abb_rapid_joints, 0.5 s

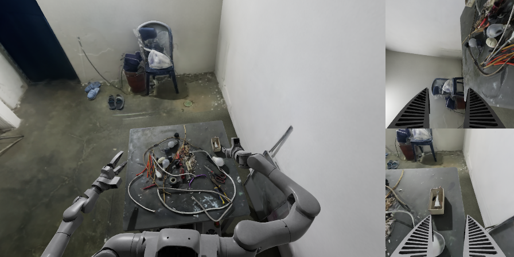R joints 6 -76 -85 -116 111 -33 -39, 643 -272 170, 66 8 -74, 13 -99 0, 68. L joints 132 56 -41 -113 22 -17 2, 508 411 221, 94 -27 -22, -25 -6 -97, 79. Camera -83 -39 1281, 63 1 -78, 4 -100 1
T_ROB_R: MoveAbsJ [5.9,-76.3,-85.1,-115.7,111.3,-33.4,-39.2], vmax, fine, tool0;
T_ROB_R: g_MoveTo 67.7;
T_ROB_L: MoveAbsJ [131.9,56.2,-40.8,-112.8,21.9,-16.6,1.9], vmax, fine, tool0;
T_ROB_L: g_MoveTo 79.1;

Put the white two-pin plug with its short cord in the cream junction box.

T_ROB_R: MoveAbsJ [6.1,-76.4,-85.0,-115.7,111.4,-33.6,-39.2], vmax, fine, tool0;
T_ROB_R: g_MoveTo 69.5;
T_ROB_L: g_MoveTo 80.2;
